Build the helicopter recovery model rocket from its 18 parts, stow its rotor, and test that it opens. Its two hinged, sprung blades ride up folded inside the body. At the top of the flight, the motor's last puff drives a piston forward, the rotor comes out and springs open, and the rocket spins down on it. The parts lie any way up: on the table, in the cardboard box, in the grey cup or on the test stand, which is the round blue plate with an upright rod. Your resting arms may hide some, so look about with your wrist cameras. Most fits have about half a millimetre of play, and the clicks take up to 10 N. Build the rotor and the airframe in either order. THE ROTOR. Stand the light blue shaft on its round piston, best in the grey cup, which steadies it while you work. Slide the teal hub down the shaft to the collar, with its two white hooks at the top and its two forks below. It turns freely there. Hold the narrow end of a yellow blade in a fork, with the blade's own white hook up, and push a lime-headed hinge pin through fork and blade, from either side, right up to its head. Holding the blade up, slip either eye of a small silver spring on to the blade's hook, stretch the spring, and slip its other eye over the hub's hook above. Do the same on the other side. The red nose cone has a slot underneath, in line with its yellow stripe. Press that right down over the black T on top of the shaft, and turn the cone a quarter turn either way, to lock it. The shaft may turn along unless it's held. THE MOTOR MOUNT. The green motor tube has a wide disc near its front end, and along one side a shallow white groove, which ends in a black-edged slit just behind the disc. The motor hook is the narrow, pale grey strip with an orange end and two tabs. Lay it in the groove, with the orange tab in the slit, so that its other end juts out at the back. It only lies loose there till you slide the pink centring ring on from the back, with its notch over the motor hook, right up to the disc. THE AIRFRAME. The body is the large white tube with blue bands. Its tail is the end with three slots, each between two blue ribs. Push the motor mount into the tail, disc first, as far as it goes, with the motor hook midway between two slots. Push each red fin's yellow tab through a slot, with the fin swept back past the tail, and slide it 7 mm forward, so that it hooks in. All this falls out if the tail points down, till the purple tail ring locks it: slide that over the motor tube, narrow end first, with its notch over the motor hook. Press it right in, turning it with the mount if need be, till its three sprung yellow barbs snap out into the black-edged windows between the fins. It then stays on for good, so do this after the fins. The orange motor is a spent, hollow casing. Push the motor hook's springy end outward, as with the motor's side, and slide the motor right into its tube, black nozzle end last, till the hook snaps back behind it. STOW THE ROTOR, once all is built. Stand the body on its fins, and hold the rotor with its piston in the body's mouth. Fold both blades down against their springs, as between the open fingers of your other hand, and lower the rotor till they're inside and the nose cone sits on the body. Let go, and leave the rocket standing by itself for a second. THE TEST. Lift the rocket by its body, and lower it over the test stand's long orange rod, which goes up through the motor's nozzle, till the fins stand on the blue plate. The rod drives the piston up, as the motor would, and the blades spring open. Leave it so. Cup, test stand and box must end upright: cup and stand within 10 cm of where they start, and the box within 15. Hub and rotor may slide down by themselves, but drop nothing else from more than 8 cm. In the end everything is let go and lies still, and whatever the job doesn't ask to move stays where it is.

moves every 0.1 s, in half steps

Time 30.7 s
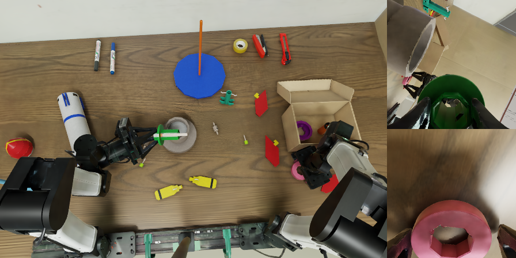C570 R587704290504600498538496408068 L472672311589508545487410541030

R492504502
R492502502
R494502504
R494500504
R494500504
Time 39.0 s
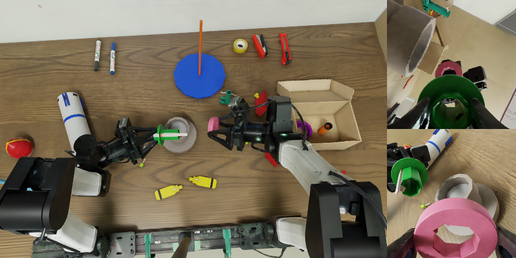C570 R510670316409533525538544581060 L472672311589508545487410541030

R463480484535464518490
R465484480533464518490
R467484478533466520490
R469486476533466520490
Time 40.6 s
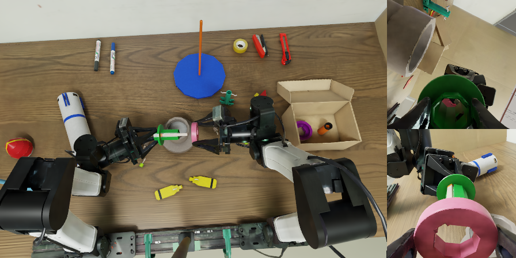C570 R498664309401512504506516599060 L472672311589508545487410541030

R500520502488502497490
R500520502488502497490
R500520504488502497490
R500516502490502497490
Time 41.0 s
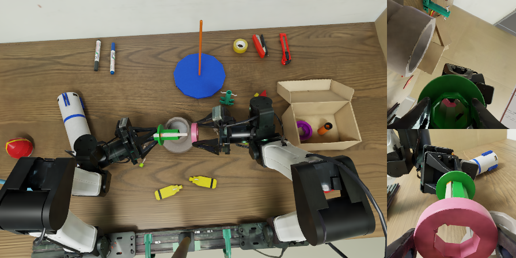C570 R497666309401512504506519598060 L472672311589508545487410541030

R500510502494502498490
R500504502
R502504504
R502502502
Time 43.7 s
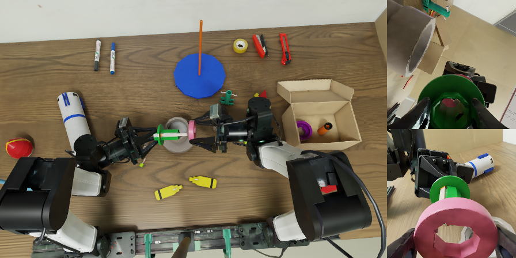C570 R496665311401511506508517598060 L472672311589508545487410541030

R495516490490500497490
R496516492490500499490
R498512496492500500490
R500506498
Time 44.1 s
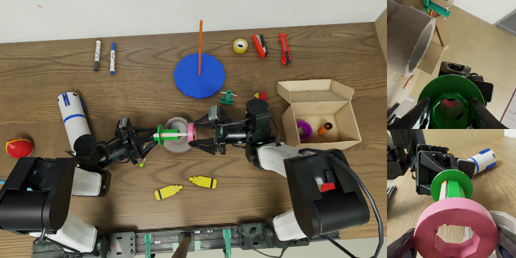C570 R495667310401512506509522597060 L472672311589508545487410541030

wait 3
R500498498
R500498496502498500490
R500498496
R500496496
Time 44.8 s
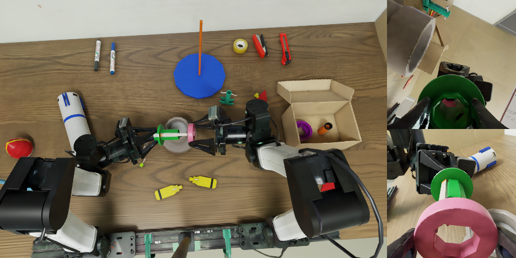C570 R495668310401513506509523597060 L472672311589508545487410541030

R500496498
R500494498
R500494498
R498494498
R498494498
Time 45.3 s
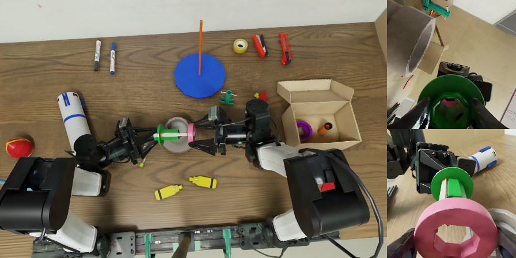C570 R495668309401513506508523597060 L472672311589508545487410541030

R500494498
R500494500
R500494500
R500494500
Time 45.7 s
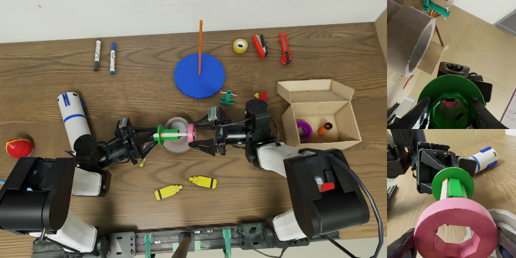C570 R495668309401513505508522597060 L472672311589508545487410541030

R500494500
hold
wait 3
R500506506498504498490
R497512510496506498490
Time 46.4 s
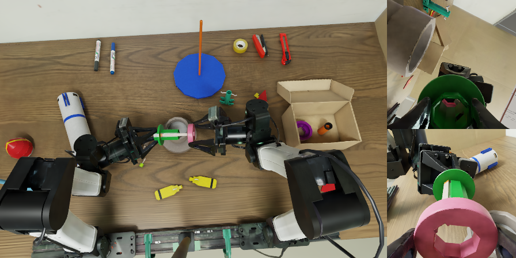C570 R495667309401512505508521597060 L472672311589508545487410541030

R497512512494506498490
R493514510494506498490
R492516508492506498490
R490516505492504498490
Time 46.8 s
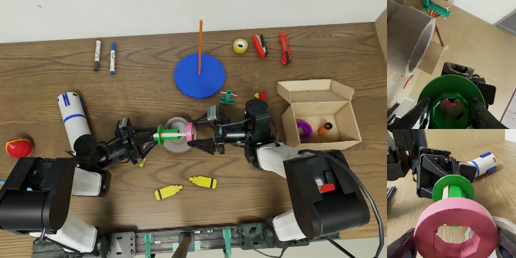C570 R494666310401511506508518598060 L472672311589508545487410541030

R488516503492502498490
R490516501492502498490
R492516502494502498490
R496518504492504498490
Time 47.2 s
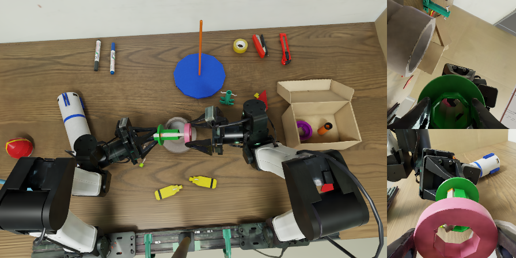C570 R493665309401511504506518598060 L472672311589508545487410541030

R498518506492504498490
R500520506492504498490
R500520506490504497490
R500522506490504495490
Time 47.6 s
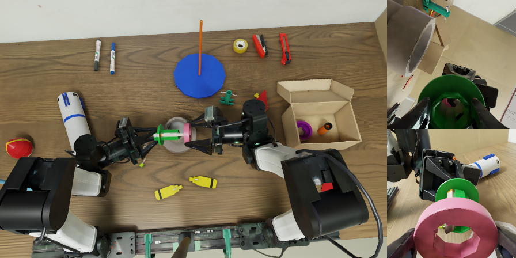C570 R492666309401511504506518598060 L472672311589508545487410541030

R500518506492504496490
R500512504496504498490
R500506504
R500504500
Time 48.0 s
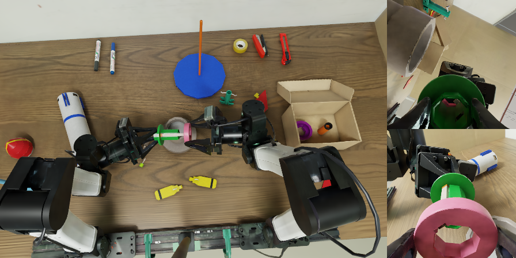C570 R492667310401512506508520598060 L472672311589508545487410541030

hold
hold
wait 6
R498498502
R494498502
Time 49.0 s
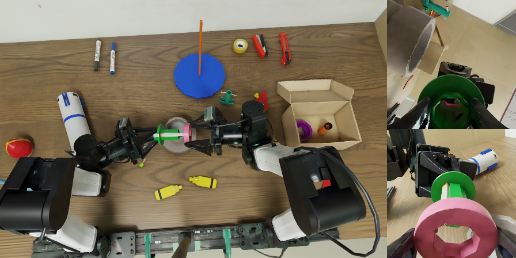C570 R492668309401512506508521597060 L472672311589508545487410541030

R490498505
R486498507502500500490
R488498507
R487498509
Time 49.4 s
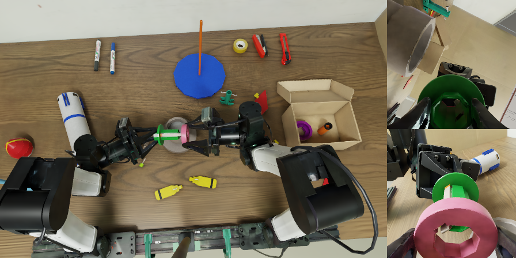C570 R490668309401512505507520598060 L472672311589508545487410541030

R486500509
R488502507498500500490
R490504505
R494500508
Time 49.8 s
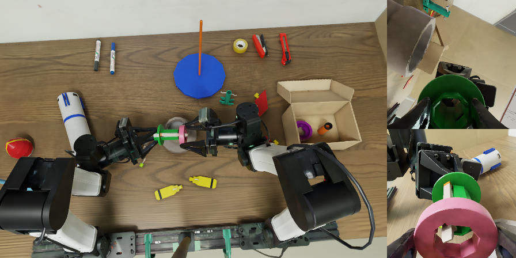C570 R489669309401512505507521597060 L472672311589508545487410541030

R496498508
R498496508
R498496508
R498496508
R498496508
R498496508
R498496508
R498496508
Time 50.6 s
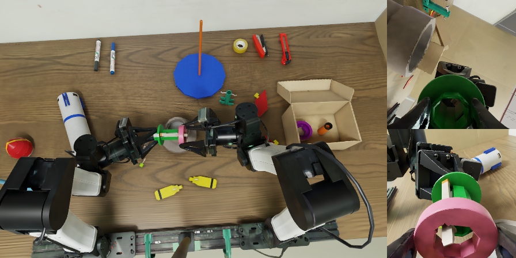C570 R488669309401512505507521597060 L472672311589508545487410541030

R500496508
R500498504
hold
hold
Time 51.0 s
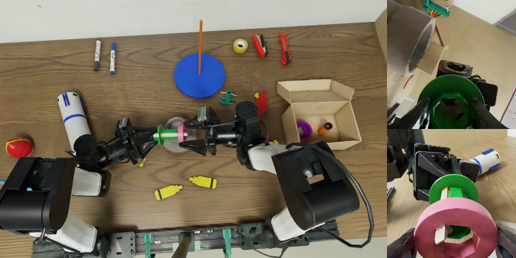C570 R488669310401512505508521597060 L472672311589508545487410541030

hold
hold
R498500500
R496500500
R492500500
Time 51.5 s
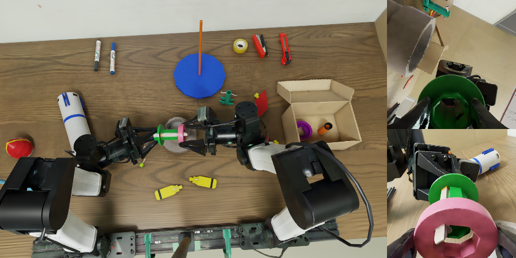C570 R488669310401512505508521597060 L472672311589508545487410541030

R490500501
R488500501
R488500501
R490500501
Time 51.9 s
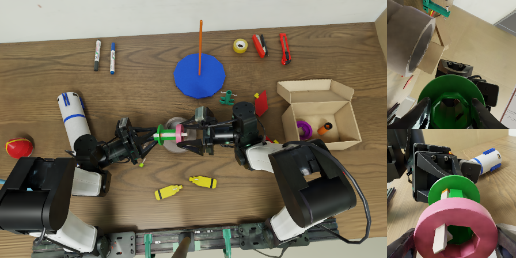C570 R486669310401512505507521597060 L472672311589508545487410541030

R492500502
R494500502
hold
hold
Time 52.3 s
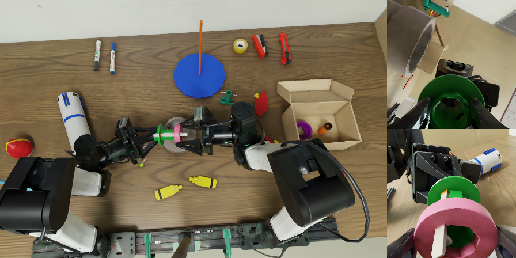C570 R486669310401512505507522597060 L472672311589508545487410541030

hold
hold
R496500502
R492500502
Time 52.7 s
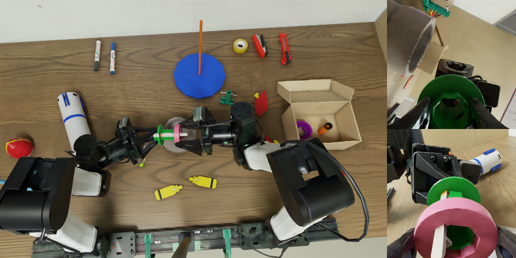C570 R485669310401512505507521597060 L472672311589508545487410541030

R484502501
R478502501
R474504503
R472504503
